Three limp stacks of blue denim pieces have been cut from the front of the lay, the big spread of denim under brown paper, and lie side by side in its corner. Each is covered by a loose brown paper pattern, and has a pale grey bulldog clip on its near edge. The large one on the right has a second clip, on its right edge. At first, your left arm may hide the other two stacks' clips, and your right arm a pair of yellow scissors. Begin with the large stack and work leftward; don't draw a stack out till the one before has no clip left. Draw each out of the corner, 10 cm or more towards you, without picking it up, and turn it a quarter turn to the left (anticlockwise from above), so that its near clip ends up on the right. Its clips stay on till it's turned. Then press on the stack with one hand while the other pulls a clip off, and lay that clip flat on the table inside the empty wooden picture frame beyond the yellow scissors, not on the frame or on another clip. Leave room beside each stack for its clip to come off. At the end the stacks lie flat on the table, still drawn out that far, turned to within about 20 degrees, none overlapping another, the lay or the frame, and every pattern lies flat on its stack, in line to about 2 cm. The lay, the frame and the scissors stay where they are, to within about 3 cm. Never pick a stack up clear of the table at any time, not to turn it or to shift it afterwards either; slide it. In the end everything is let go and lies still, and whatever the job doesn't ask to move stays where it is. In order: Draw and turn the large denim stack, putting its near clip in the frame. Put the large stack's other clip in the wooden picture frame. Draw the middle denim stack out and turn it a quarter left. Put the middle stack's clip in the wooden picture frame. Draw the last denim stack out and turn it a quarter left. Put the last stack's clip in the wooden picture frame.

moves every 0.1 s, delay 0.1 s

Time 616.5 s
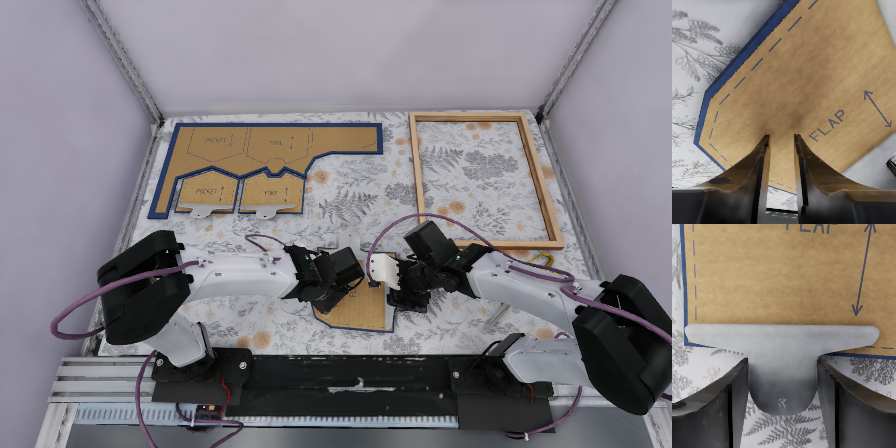C561 R534711315442581502501499600051 L501713317508594534572471563016

R519495500 L397548456481504544500
R526494499 L400544458482504542500
R529495498 L400543458482504542500
R531496496 L401543458482504542500
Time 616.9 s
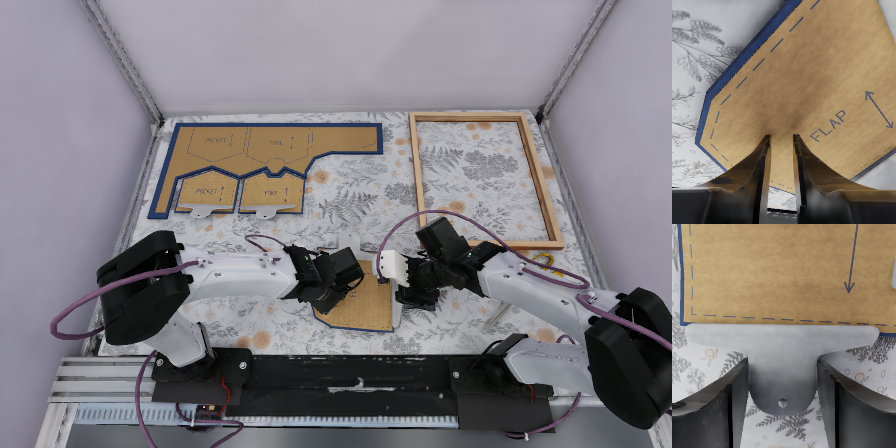C561 R539708316441581504503498600051 L501713317508594534572471563015

R531497493498497499490 L401543458482504542500
R531498490497497499490 L401543458482504542500
R530496488496496499490 L401543458482504542500
R523489489496496499490 L401543458482504542500
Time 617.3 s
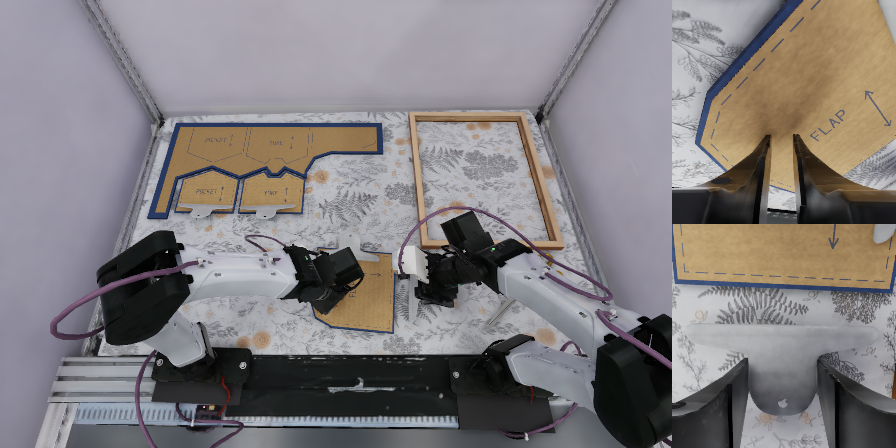C561 R548705317441580506505496600051 L501713317508594534572471564015

R516482490496496499490 L401543458482504542500
R508478493497496500490 L426536468487503531500
R505478494497497500490 L451529478491503520500
R504488493496498500490 L476516489496502509500
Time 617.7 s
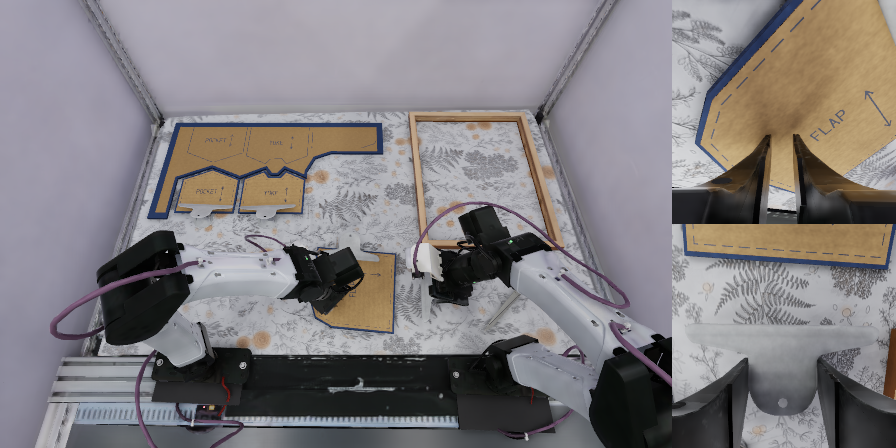C561 R553700317441581505503496600051 L501713317508594534572471563015

R503495492496498500490 L499504499500501499500
R502499493496499500490 L501503499500501499500
R501499495497499500490 L503499501501500498500
R501499497 L502495501
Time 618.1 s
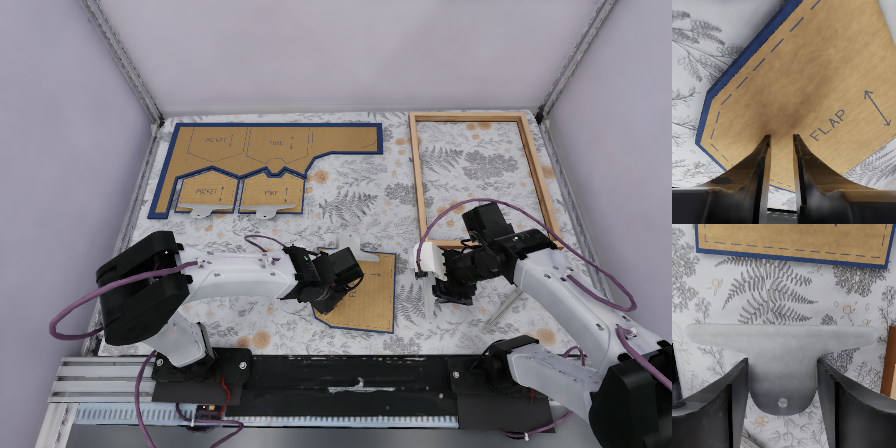C561 R554698315441581503501497600051 L501713317508594534571471563015

R501499497 L502490501
R500499499 L501491500
L500492500
L498494499
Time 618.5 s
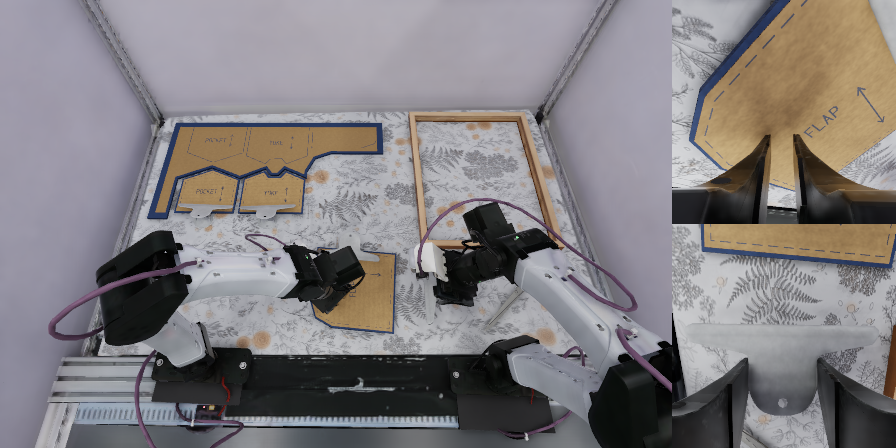C561 R554698315441581502501498600051 L502712317509593534571470563015

L497495499
L498495499
L498495499
L499495500
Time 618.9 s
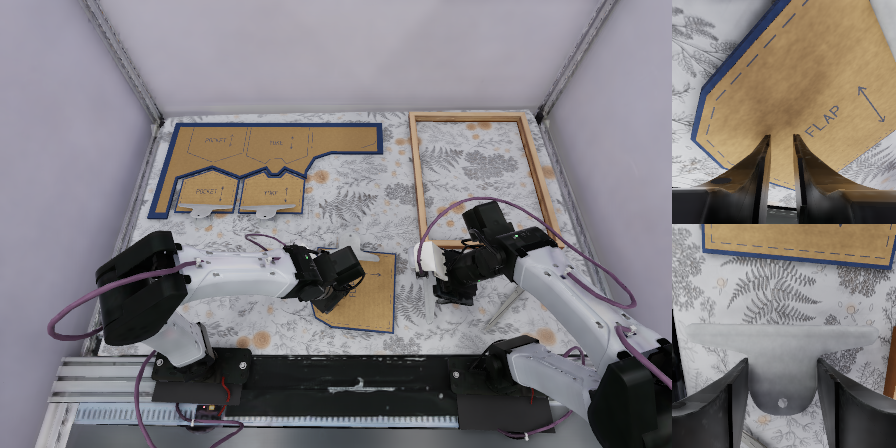C561 R554698315441581502501499600051 L502712317509594534571470563015

L499497500
hold
hold
hold
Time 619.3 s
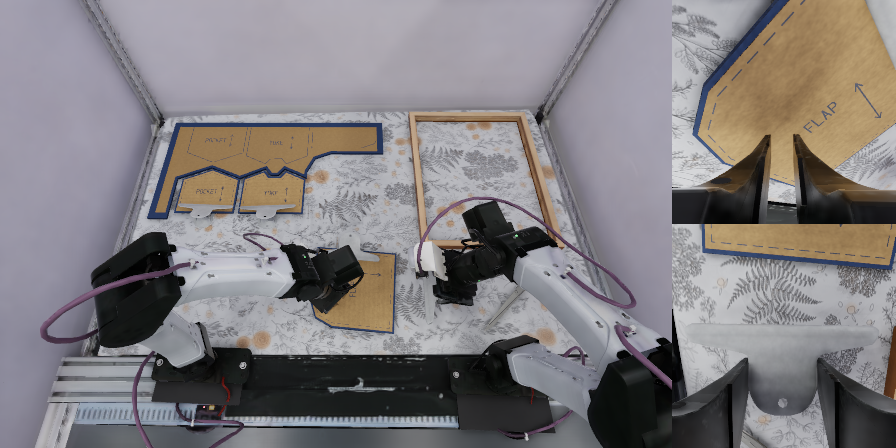C561 R554698315441581501501499600051 L501711317510593534571469563015

hold
R503493500
R505486500
R514481519499509500490
R521480537498517500490
R527488556497527499490
